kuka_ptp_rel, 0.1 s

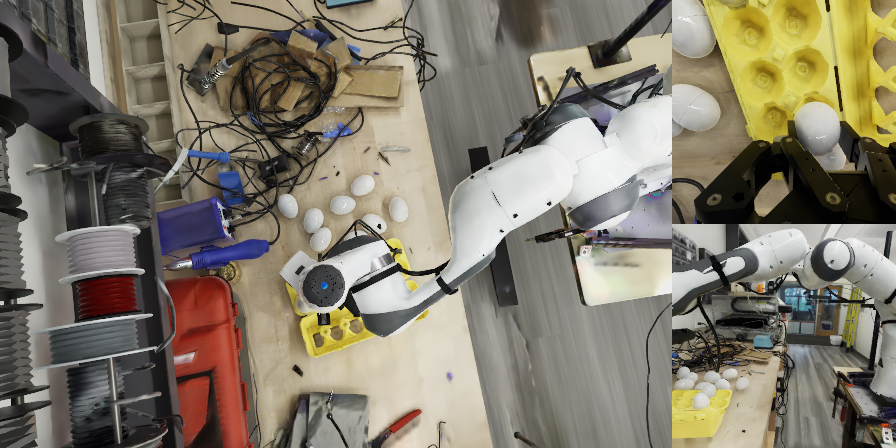R joints 9 61 8 -55 -8 119 21, 774 188 69, 4 1 -100, 9 100 2, 44. Camera 749 219 1263, -3 -15 -99, -99 17 0

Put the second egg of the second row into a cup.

PTP_REL {A1 -0.27, A2 -3.52, A3 -0.12, A4 -5.18, A5 -0.13, A6 1.71, A7 0.27}
GRIP(30.3)
